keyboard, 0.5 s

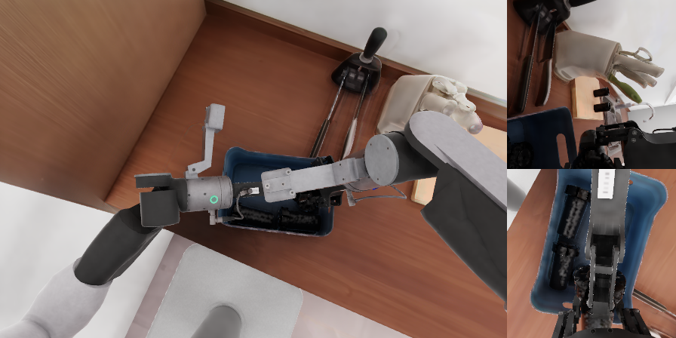R 121 609 130, -20 98 8, -13 -10 99, 43. L 89 601 128, 94 31 13, 33 -93 -17, 55. Camera 770, 0 97 26, 100 0 0

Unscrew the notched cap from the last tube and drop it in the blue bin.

R> d1 f1 s1 i22 e5 j4 x42 L> d1 k23 q9 l3 x41
